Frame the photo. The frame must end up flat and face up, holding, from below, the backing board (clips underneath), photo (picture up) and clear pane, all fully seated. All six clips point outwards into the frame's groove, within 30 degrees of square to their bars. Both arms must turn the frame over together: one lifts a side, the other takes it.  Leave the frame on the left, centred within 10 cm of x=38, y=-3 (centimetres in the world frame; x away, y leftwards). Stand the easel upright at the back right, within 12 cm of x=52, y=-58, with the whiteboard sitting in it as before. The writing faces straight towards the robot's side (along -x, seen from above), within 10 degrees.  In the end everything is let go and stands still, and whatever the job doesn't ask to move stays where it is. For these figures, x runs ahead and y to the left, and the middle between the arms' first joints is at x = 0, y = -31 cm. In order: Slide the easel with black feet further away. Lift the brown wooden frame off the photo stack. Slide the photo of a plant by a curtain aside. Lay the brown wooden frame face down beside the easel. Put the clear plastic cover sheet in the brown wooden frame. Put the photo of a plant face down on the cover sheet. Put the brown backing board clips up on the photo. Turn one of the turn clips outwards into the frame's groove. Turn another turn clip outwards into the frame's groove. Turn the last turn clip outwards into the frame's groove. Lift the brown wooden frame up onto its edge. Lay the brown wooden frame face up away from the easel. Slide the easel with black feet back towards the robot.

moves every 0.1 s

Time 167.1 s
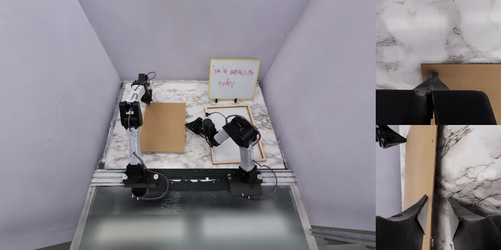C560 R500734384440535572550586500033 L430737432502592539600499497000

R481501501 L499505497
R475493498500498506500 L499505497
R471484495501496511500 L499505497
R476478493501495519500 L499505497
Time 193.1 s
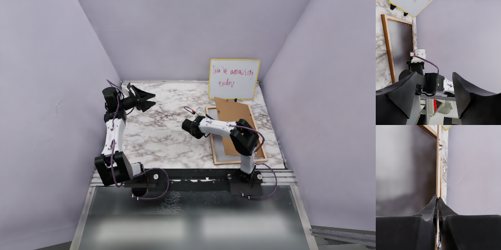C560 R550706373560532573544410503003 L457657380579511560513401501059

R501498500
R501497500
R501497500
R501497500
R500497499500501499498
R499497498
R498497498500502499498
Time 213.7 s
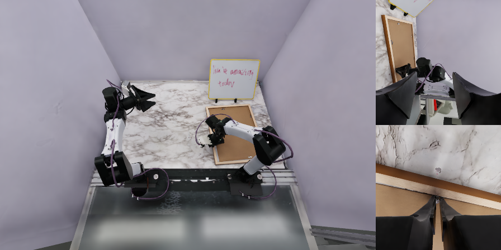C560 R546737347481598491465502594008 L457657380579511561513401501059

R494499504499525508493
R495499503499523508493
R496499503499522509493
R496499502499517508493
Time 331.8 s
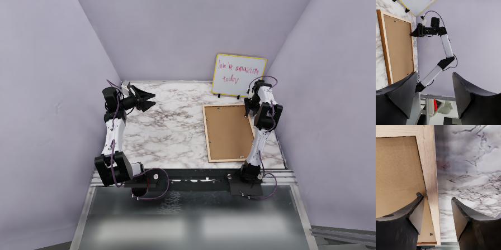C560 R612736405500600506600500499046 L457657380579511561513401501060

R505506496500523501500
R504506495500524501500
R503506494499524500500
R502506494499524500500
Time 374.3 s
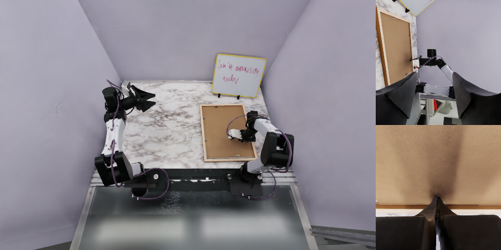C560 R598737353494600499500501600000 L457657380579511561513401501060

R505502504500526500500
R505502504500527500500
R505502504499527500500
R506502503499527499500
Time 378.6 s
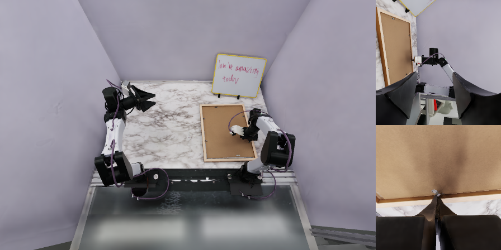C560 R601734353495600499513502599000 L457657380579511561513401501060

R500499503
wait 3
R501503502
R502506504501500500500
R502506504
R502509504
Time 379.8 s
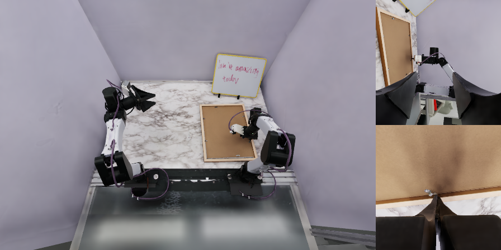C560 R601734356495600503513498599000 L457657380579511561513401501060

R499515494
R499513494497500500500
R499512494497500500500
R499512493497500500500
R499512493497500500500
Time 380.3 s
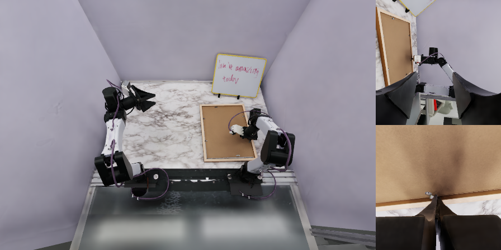C560 R601735355495600502513498599000 L457657380579511561513401501060

R499510494497500500500
R500507496
R499507495497500500500
R499506494497500500500
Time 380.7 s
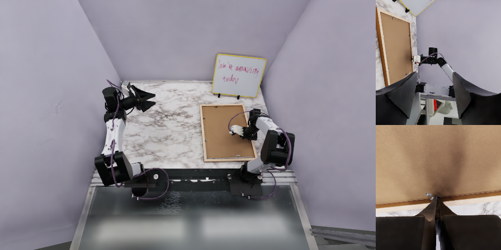C560 R601736355495600502513498599000 L457657380579511561513401501060

R499506494497500500500
R500506494497500500500
R500506494497500500500
R499506494497500500500
R499506494497500500500
R499506494497500500500
R500506494497500500500
R499503494497500501500
R498500494496500501500
R498498493497500500500
R498497494
R498497494
R499497494
R499497494
R499497493
R499497494
R500497493
R500497494
R500497494
R499497494
R499497495
R499498498
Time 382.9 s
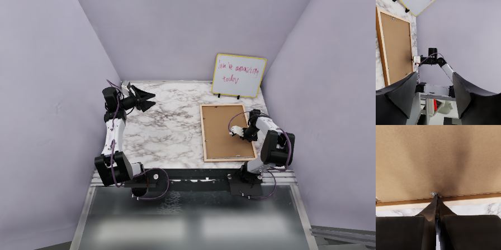C560 R601736353495600498513502599000 L457657380579511561513401501060

R500498502
R500498505
R500498506503500500500
R500498507503500500500
R500498506503500500500
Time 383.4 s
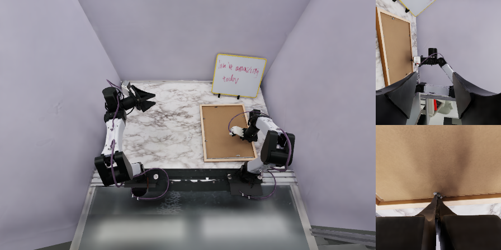C560 R601735352495600497513503599000 L457657380579511561513401501060

R500499506
R500499506
R500499506
R500500505
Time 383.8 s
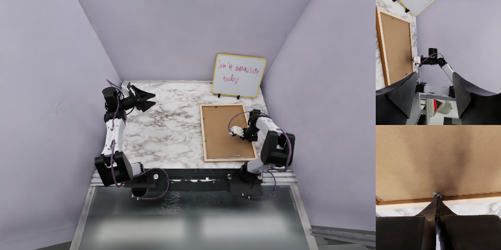C560 R601735352495600498513502599000 L457657380579511561513401501060

R500500505
R500500504
R500500502
hold
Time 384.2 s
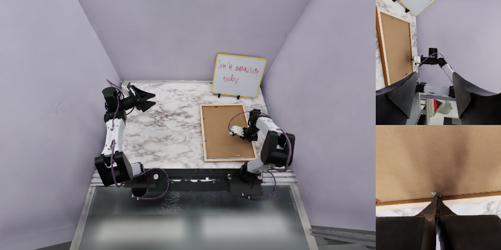C560 R601735353496600500513501599000 L457657380579511561513401501060

hold
hold
hold
hold
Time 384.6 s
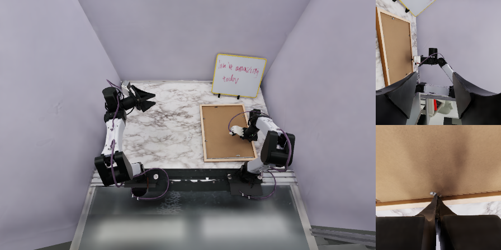C560 R601735353496600500513501599000 L457657380579511561513401501060

hold
hold
hold
hold
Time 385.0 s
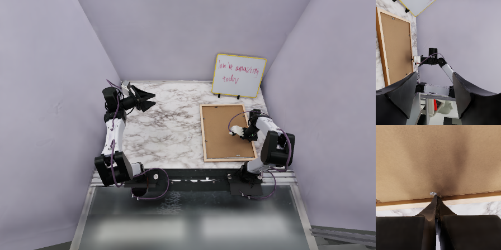C560 R601735353495600500513501599000 L457657380579511561513401501060

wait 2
R500501501
R500503502
R500504502
R500506501
R500507500
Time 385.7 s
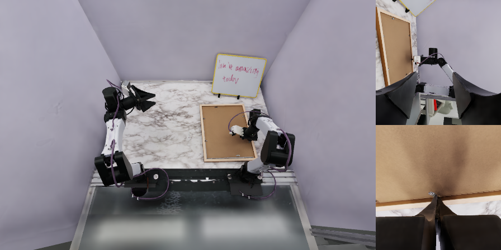C560 R601735354496600501513500599000 L457657380579511561513401501060

R500509498
R500509497
R499509496
R499509494
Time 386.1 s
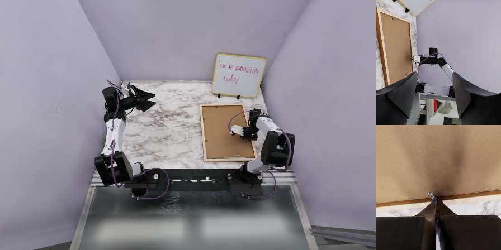C560 R601735355495600502513499599000 L457657380579511561513401501060

R499509493497500501500
R499509493497500501500
R499509493497500501500
R499508493497500501500
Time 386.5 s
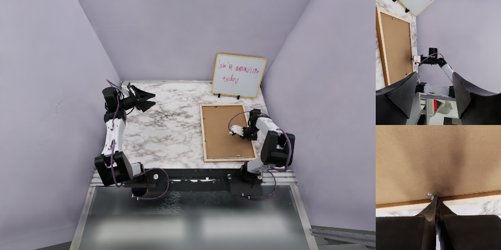C560 R601736355495600503513498599000 L457657380579511561513401501060

R499507494497500500500
R499507493496500500500
R498506493496499501500
R500506493497500501500
R500506494497500500500
R499506495
R498506494497499500500
R500506494497500500500
R500506493497500500500
R500506493497500501500
R500506495
R500506498499500500500
R499507498
R499508497498499500500
R500509496497500500500
R500509496497500501500
R500509496497500501500
R500509496497500500500
R499509496497499500500
R499509496497500501500
R500509496497500501500
R500509496497500500500
R499509496497500501500
R499509496497500501500
R500509496497500500500
R499509496497500500500
R499509496497500501500
R500509496497500501500
R500509496497500500500
R499509496497500500500
R499509494497504501500
R500509492497508501500
R500509491497511501500
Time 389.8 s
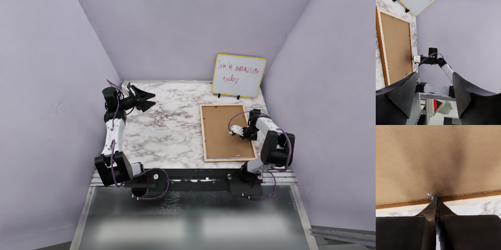C560 R601736355495600503515498599000 L457657380579511561513401501060

R499509490496512501500
R498508489496513501500
R498508487496514501500
R498508486496513501500
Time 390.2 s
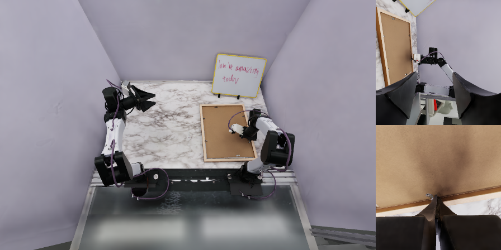C560 R601736355496600505524497597000 L457657380579511561513401501060

R499508485496513501500
R499508485495510501500
R499508486495507501500
R499508486495506501500
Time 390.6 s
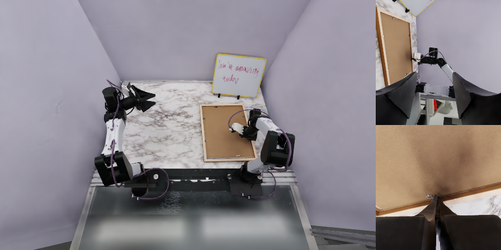C560 R601736355496600506529496596000 L457657380579511561513401501060

R499508485495505501500
R499508485495504501500
R499508485495504501500
R499508485494504501500
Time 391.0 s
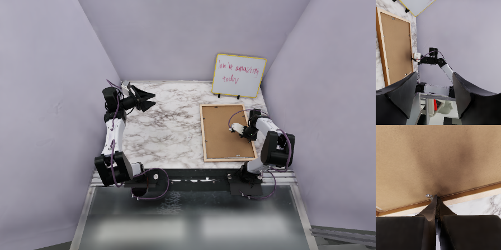C560 R601736355496600506530495595000 L457657380579511561513401501060

R499508485494504501500
R499508485494504501500
R499508485494504501500
R499508485494504501500
R499508485494504501500
R499508485494504501500
R499508485494504501500
R499508485494504501500
R498508485494507501500
R498507485494510501500
R498507485494512501500
R498506486494513501500
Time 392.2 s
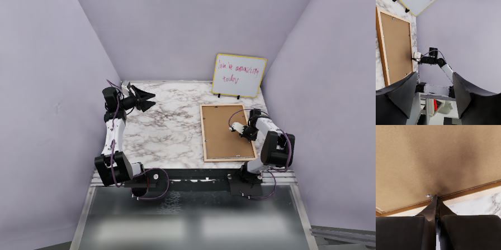C560 R601736356496600507534494594000 L457657380579511561513401501060

R497506486494513502500
R497506486493512502500
R497506486493512502500
R497505486493512502500
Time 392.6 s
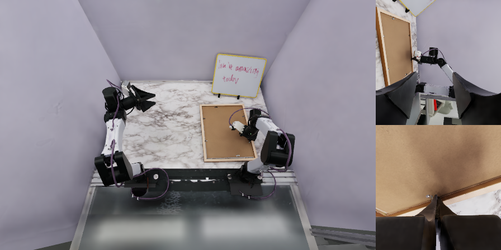C560 R601736356497600508542494591000 L457657380579511561513401501060

R496505486493513502500
R496505486493513502500
R496504486493512502500
R496504487493511502500
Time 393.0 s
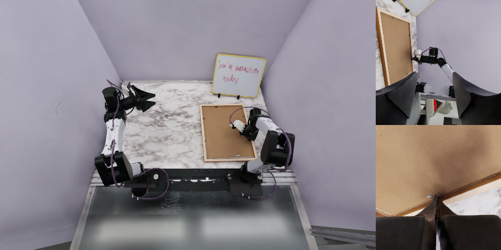C560 R601736356497600508549494587000 L457657380579511561513401501060

R496504486493509502500
R496504486493507502500
R496504486493505502500
R496504486493505502500
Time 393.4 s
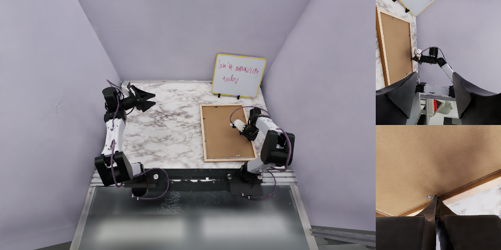C560 R601736356498600508552494585000 L457657380579511561513401501060

R497504486493504503500
R497504486493504503500
R496504486493504503500
R496504487493504503500
R495504487493503503500
R495504486493503503500
R496504487493503502500
R496504487493503502500
R496504487493503503500
R496504486493504503500
R496504486493504502500
R496504487494510503500
R496505487494516503500
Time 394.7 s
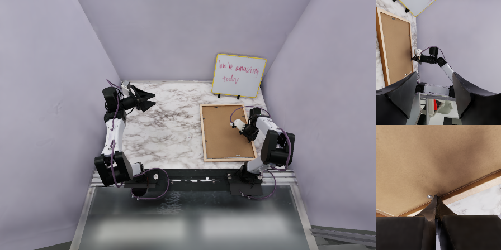C560 R601736356498600508554494584000 L457657380579511561513401501060

R497505487494520503500
R497505487494522503500
R497505487494522504500
R498505487494522504500
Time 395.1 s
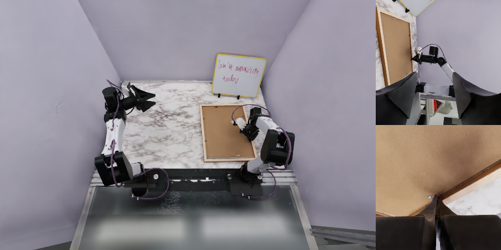C560 R602736356499600509566494575000 L457657380579511561513401501060

R498506487494522504500
R498506487494523504500
R499506487494521504500
R499506487494520504500
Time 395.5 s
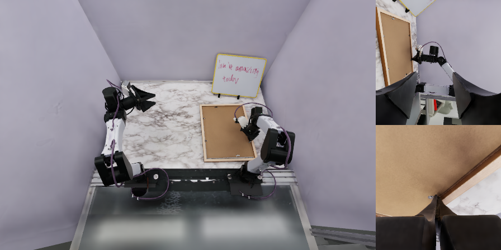C560 R602736356499600510577495563000 L457657380579511561513401501060

R499506487494515503500
R498506487494511503500
R498506487493507503500
R498506487493506503500
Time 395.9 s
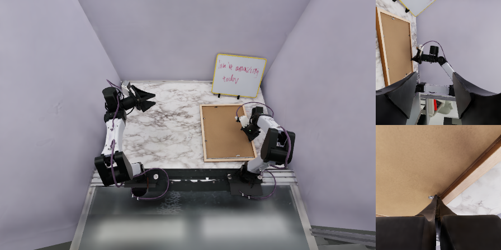C560 R602736356499600510582495558000 L457657380579511561513401501060

R498506487493505502500
R498506487494504502500
R498506487494504502500
R498506487494504502500
R498506487494504502500
R498506487494504502500
R498506487494504502500
R498506487494504502500
R498506487494504502500
R498506487494504502500
R498506487494504502500
R498506487494511503500
R499506487494518503500
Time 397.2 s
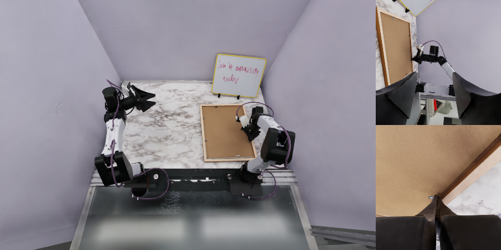C560 R602736356499600510583496555000 L457657380579511561513401501060

R499506487494523503500
R500506487494524503500
R500506487494522503500
R500506488494520503500
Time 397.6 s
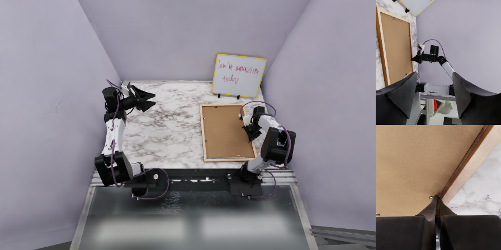C560 R603736356499599510592497540000 L457657380579511561513401501060

R500506488494515502500
R500506488494511502500
R499506488494507502500
R499506488494506502500
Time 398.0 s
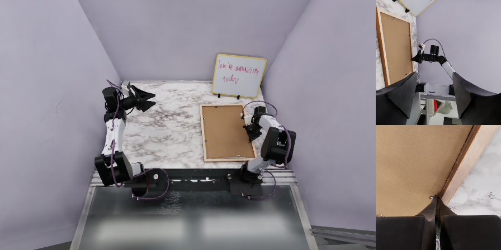C560 R603736356499599511594497533000 L457657380579511561513401501060

R499506488494505502500
R499506488494504502500
R499506488493504502500
R499506488494504502500
R499506488494504502500
R499506488494504502500
R499506488494504502500
R499506488494504502500
R499506488494504502500
R499506488494504502500
R499506488494504502500
R498506490493504502500
R498505492492504502500
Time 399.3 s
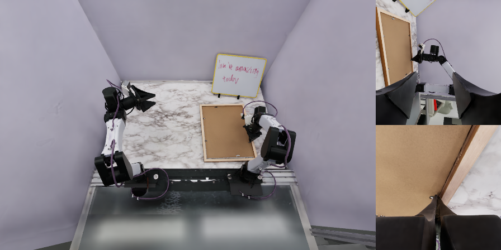C560 R603736356499600510595498532000 L457657380579511561513401501060

R497499491492504502500
R497494491493503502500
R496486489493504502500
R495479488493504502500
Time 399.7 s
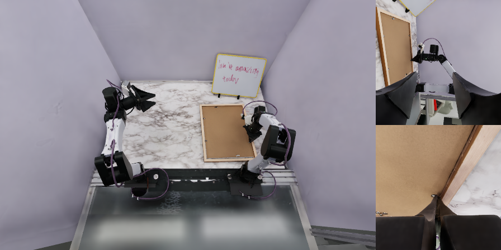C560 R602736354498600504595501530000 L457657380579511561513401501060

R491467489496505501500
R489457495502505499500
R481461489504504498500
R473468481505503498500
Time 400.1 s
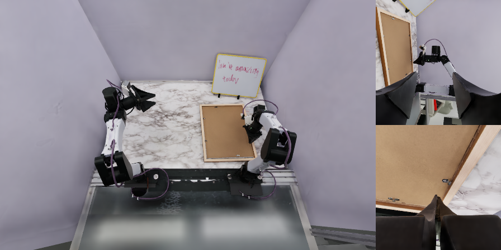C560 R598729350497600502596503528000 L457657380579511561513401501060

R475478478504503498500
R473488469501504499500
R473492467500505499500
R476492473500505498500
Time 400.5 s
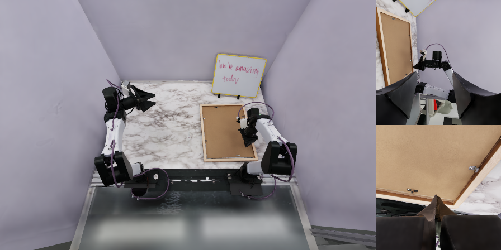C560 R589727341496600502596503529000 L457657380579511561513401501060

R475493478504503498500
R476494483506501498500
R477496485506500499500
R485501491505501499500
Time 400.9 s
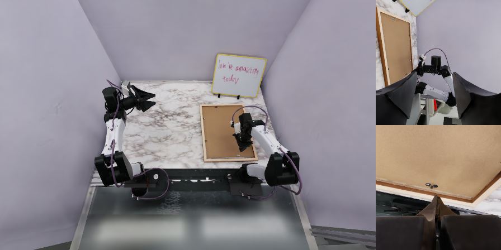C560 R580727335496600504595503532000 L457657380579511561513401501060

R494505494503503498500
R499508495502503498500
R499506500503502498500
R499504504505502498500
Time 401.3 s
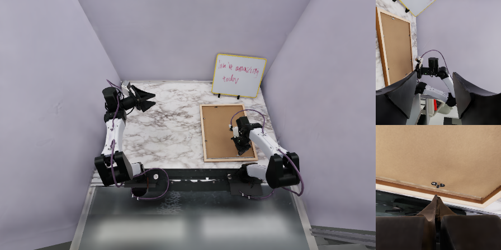C560 R579731330496600500595504531000 L457657380579511561513401501060

R499503506505501498500
R500502506505501498500
R501502506505501498500
R501503506504501498500
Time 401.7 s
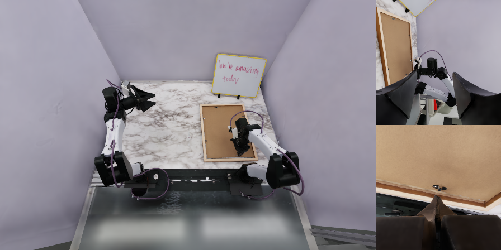C560 R578733330496600500595504531000 L457657380579511561513401501060

R502501506504501498500
R501499507504501498500
R501497508505501498500
R501497507504501498500
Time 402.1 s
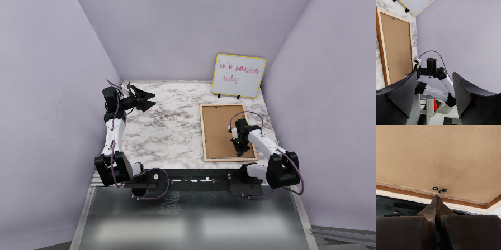C560 R578734329496600500595504531000 L457657380579511561513401501060

R502497507504501498500
R502496507504501498500
R502496506504501498500
R502496505503501498500
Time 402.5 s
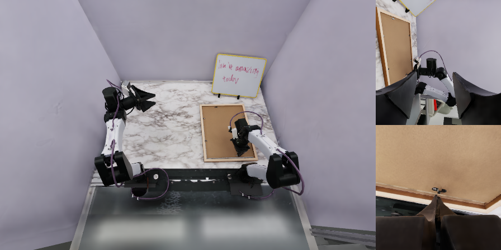C560 R579734330497600501595503530000 L457657380579511561513401501060

R501496505503501499500
R501497505
R500497504
R500498504
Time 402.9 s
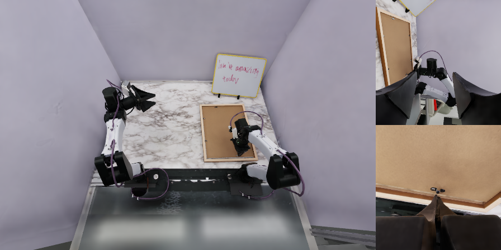C560 R579733330498600502595501530000 L457657380579511561513401501060

R499498503
R499498503
R499498503
R499498502
hold
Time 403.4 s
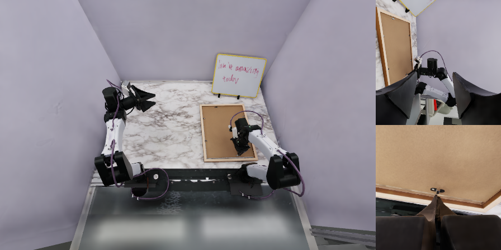C560 R579733331498600503595501530000 L457657380579511561513401501060

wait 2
R500503501
R499507502501499501500
R499506502
R500509500
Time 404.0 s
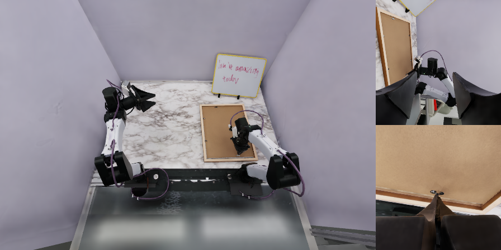C560 R579733333497600506595501530000 L457657380579511561513401501060

R500512497
R501512495
R501515491496499500500
R502517488495499499500
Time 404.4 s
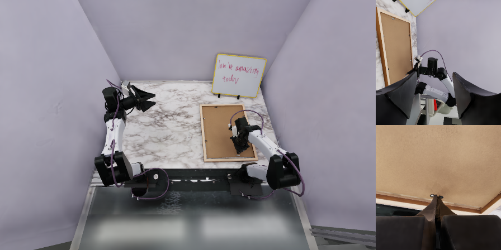C560 R578734334497600508596500530000 L457657380579511561513401501060

R502516487494499499500
R502514488494499499500
R502511490495499499500
R502510490496499500500
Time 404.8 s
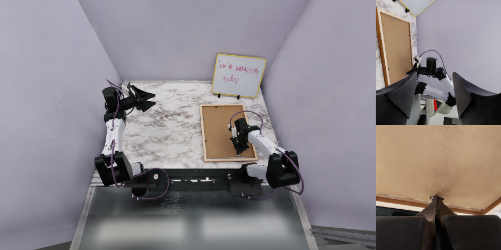C560 R578735334497600507596500530000 L457657380579511561513401501060

R502509490496499500500
R502509489495499499500
R501508490496499500500
R501507490495500500500
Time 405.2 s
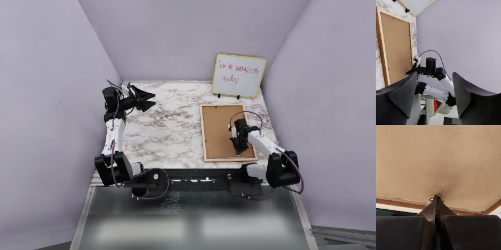C560 R578737334497600508596500530000 L457657380579511561513401501060

R502506489495500499500
R501503491496500500500
R501503492496500500500
R501503492496500500500
R501503492496499499500
R501503492497499499500
R501502492497499499500
R501502492497500500500
R501502492497500500500
R501502492497500500500
R501502492497499500500
R501501494497505500500
R502500495497511500500
R502500495497516500500
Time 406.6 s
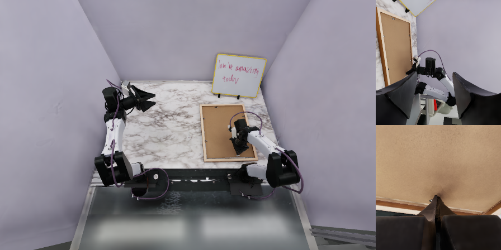C560 R579737334497600507596500528000 L457657380579511561513401501060

R503500495496521500500
R503500494497523500500
R503500494497525500500
R503500494497525500500
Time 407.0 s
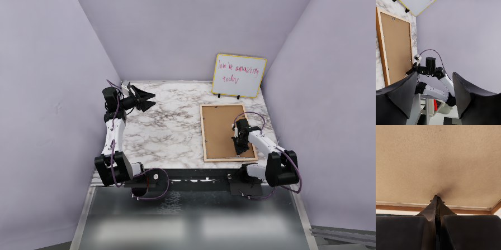C560 R579737334498600507600501510000 L457657380579511561513401501060

R503500493497525500500
R503500493497525500500
R503500492497525500500
R503500492497525499500
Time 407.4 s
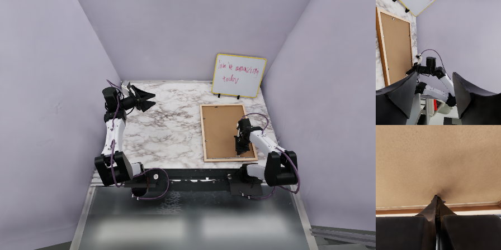C560 R580737334499600507599502489000 L457657380579511561513401501060

R503500492497525499500
R503500491498524499500
R504500491498523499500
R503500491498517499500
